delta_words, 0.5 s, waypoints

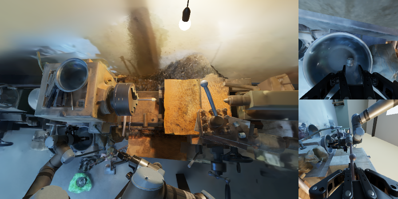R -333 927 -111, -91 4 42, 1 -100 10, 11. L -659 1127 -42, 14 99 2, 98 -14 11, 43. Camera 1050, -13 97 23, 99 13 0

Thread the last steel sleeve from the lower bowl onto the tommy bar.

R right 0 tipaway 0 close 11 L left 1 down 7 tipaway 0 open 1
